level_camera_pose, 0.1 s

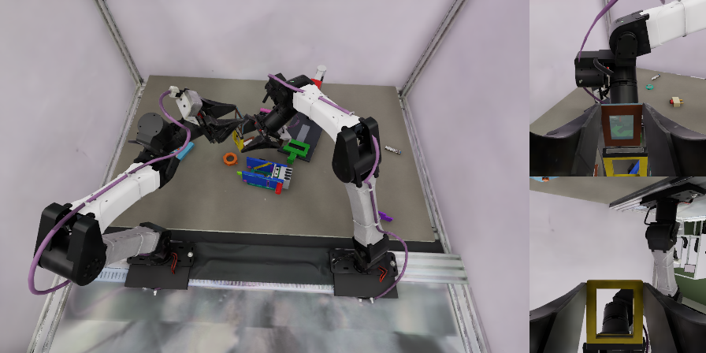R -57 674 494, -70 64 -33, 45 3 -89, 56. L -68 539 484, 87 -24 42, 45 8 -89, 43. Camera 869, 1 87 49, 100 -2 0
R486669373430564467545503411056 L483635371587476542545508411043

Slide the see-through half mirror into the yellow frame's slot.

R486669373430564467545503411043 L483637371588478543545506411030
